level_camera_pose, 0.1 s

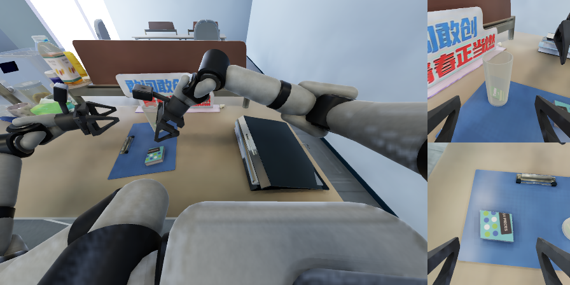R -180 256 301, -69 71 -18, -26 -1 97, 81. L -367 246 380, 81 13 57, 58 0 -82, 83. Base. Camera 383, 0 72 69, 100 0 0
R455564325431571482474499597081 L408562345581513557558500418083 B500500500

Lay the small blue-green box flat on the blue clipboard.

done
